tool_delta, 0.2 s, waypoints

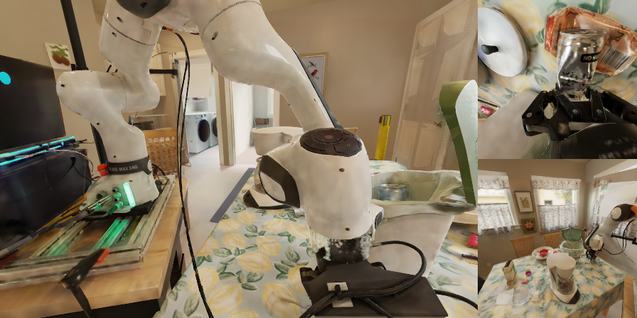R 187 376 279, 23 97 13, -97 21 15, 60. Camera 407, -1 27 96, 100 4 0

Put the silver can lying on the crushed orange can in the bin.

R499501499500500500499
